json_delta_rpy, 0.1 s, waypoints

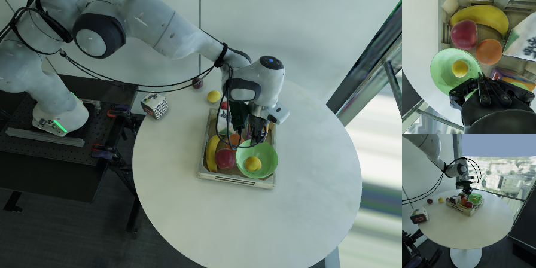R 765 -4 72, 4 -19 -98, -19 96 -20, 4. Camera 638 -479 874, -8 51 -86, 99 17 1

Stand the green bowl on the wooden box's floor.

{"arm": {"position": {"x": -0.4, "y": 0.6, "z": -0.1}, "rotation": {"roll": 0.3, "pitch": 0.3, "yaw": -0.1}, "grip": 0.32}}
